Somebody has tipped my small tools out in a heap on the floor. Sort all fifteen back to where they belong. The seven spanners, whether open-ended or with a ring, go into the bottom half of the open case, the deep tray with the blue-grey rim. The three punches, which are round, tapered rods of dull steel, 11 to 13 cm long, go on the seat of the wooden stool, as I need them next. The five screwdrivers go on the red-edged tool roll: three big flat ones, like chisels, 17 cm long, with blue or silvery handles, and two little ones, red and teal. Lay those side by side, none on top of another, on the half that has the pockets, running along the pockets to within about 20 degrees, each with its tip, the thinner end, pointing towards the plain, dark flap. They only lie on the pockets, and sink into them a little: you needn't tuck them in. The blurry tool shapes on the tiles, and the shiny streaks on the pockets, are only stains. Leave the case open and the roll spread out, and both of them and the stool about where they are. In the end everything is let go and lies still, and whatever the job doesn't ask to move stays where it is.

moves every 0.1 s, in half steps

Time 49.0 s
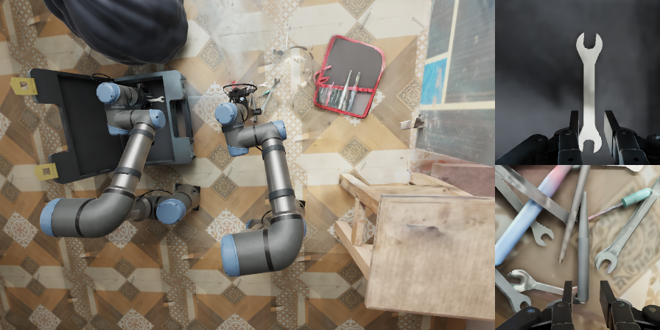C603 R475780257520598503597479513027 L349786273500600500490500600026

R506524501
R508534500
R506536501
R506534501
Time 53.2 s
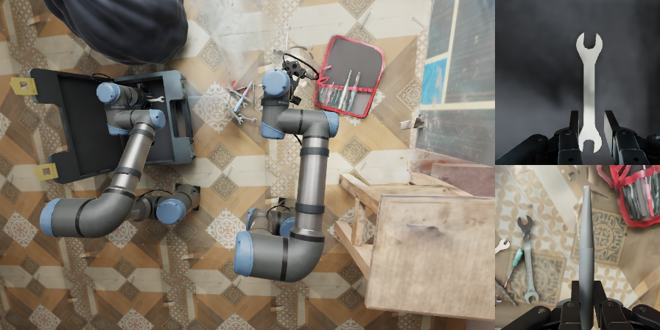C603 R517743272514599497583486446014 L349786273500600500490500600026

R711288475509598506490
R706280441509600506490
R691280408509602506490
R669284380509602506490
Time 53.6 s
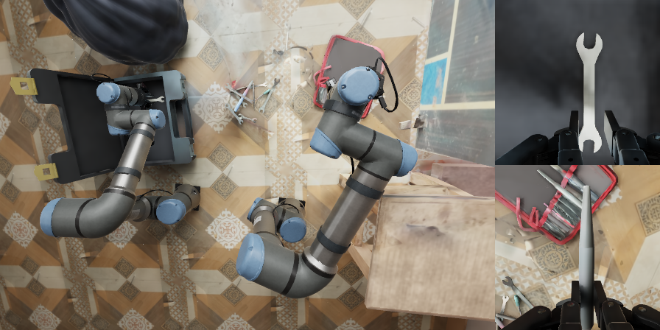C603 R550708264508600496543492410014 L349786273500600500490500600026

R639296359507598507490
R608312347507594505490
R575332346507586505490
R548354353507578503490
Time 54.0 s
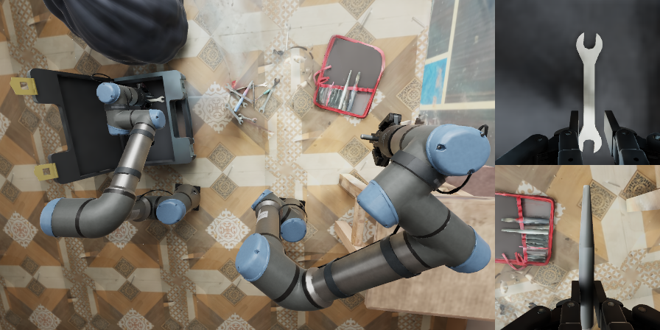C603 R572670234502600498479498402014 L349786273500600500490500600026

R522380369507568503490
R509406392505556503490
R498434421503542504490
R498460451502524502490
